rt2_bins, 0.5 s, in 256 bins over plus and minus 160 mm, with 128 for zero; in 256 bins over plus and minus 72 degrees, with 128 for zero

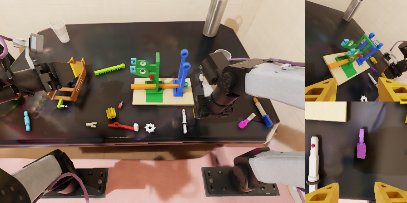R 206 -177 55, 18 3 -98, 7 -100 -2, 36. L 246 218 232, 62 -76 -21, -55 -61 57, 41. Camera -81 11 547, 57 -1 -82, -1 -100 0

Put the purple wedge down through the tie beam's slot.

0 128 128 127 128 128 128 158 128 128 128 128 129 128 141
